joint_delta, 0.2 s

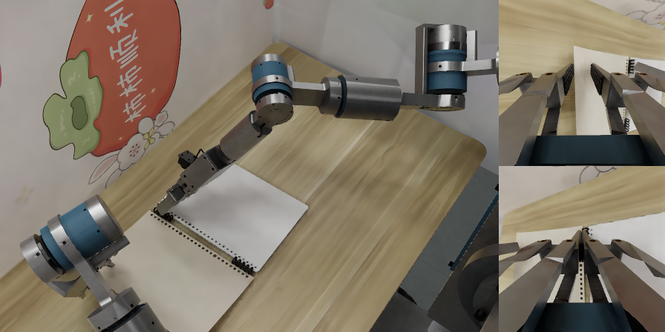R joints 154 -105 -137 -44 31 65 49, 598 106 40, 47 35 -81, 3 -92 -38, 0. L joints -116 -95 101 -96 -13 101 -21, 580 284 60, 31 -28 -91, 3 -95 31, 31. Camera 93 473 953, 38 -48 -79, -79 -62 0

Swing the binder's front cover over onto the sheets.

R508492502514503507498500 L488515476486437510491499
